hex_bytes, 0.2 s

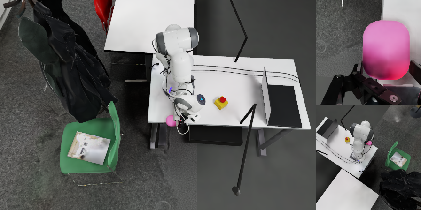R 137 1572 680, -33 94 0, -1 -1 100, 84. Camera 1611, 0 89 46, 100 0 0

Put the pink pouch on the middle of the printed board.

8037FC8008008008000BF
